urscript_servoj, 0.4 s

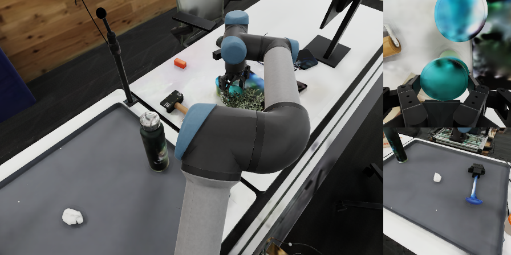R joints -239 -35 45 -92 -97 -44, 499 -633 98, -17 5 -98, -25 -97 -1, 68. Camera 153 2 812, 39 -44 -81, -74 -67 0
servoj([-4.1740, -0.6189, 0.7899, -1.6119, -1.6932, -0.7759])
rq_move(50)

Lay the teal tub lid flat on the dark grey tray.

servoj([-4.0638, -0.7329, 0.9136, -1.5918, -1.6385, -0.3892])
rq_move(170)
